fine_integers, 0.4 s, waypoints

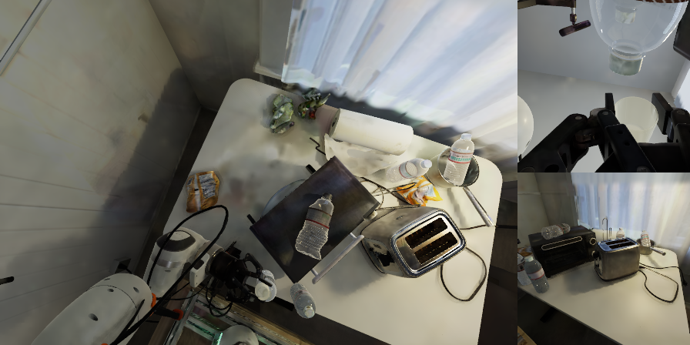R 252 30 230, 0 -95 31, 100 -2 -8, 40. Camera 415 122 898, 19 10 -98, 43 -90 -1
25173,3007,22988,9353,10236,-14117,4007

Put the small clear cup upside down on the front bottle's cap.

23890,992,21599,10227,9923,-13525,3965
